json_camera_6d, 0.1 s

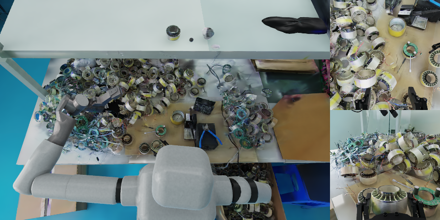R -44 208 1103, -79 -53 31, 61 -72 33, 66. L -217 0 1011, 59 11 80, 35 86 -38, 70. Camera 1165, 2 -42 -91
{"right": {"position": [-0.044, 0.208, 1.103], "rotation": [-0.046, -0.452, -0.891, 0.611, -0.718, 0.333], "gripper": 0.066}, "left": {"position": [-0.217, 0.000, 1.011], "rotation": [0.725, -0.503, -0.471, 0.348, 0.857, -0.381], "gripper": 0.070}}

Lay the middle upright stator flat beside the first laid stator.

{"right": {"position": [-0.045, 0.214, 1.115], "rotation": [-0.048, -0.455, -0.889, 0.609, -0.719, 0.335], "gripper": 0.056}, "left": {"position": [-0.217, 0.000, 1.011], "rotation": [0.725, -0.503, -0.471, 0.348, 0.857, -0.381], "gripper": 0.070}}
